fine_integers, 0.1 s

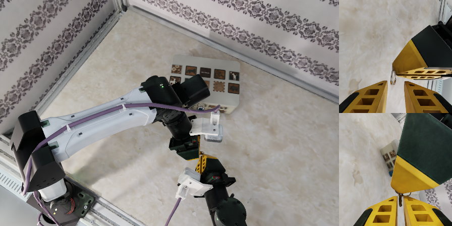R 287 -35 147, 72 61 -34, 55 -19 81, 4. L 289 -5 154, -22 -65 -73, -82 -28 50, 18. Camera 164 12 752, 30 16 -94, 49 -87 1
28663,-3489,14721,15562,18599,16689,425,28880,-480,15434,20539,-12396,2043,1797

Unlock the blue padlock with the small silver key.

28663,-3489,14721,15575,18600,16657,116,29323,-851,15335,20626,-12267,2185,1762
